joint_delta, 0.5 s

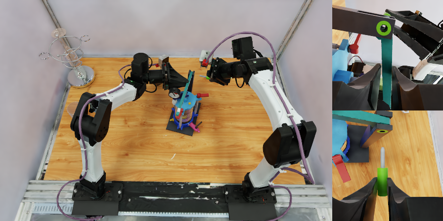R joints 12 95 94 -49 -31 -59, 408 -154 247, 42 62 -66, 91 -26 34, 15. L joints -24 115 79 27 60 -91, 386 -45 249, 11 -99 -7, 17 -5 98, 14. Camera -163 7 962, 50 3 -86, 2 -100 -2

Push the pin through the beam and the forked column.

R533505501524539544485 L500500500500500501486
